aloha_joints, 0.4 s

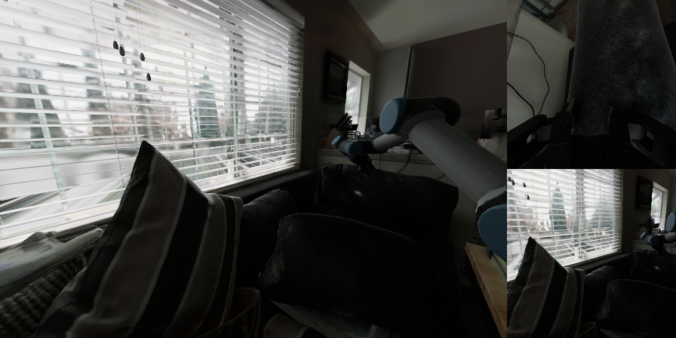R joints -230 -32 53 -113 -141 144, 490 -675 564, -58 -52 -63, 3 76 -64, 31. Camera 305 622 826, 66 -72 -21, -74 -67 -3
[-4.016, -0.556, 0.923, -1.979, -2.454, 2.505, 0.36]

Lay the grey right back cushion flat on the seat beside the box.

[-4.014, -0.527, 0.952, -2.042, -2.458, 2.482, 0.00]
